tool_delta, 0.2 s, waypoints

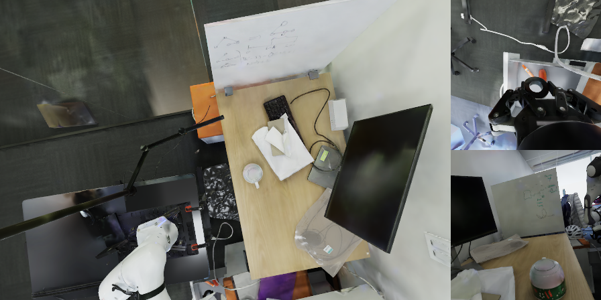R -130 1311 -947, -22 97 -4, 92 22 32, 64. Camera 1142, -1 100 4, 100 1 0

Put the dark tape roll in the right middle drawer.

R482529554476491510460
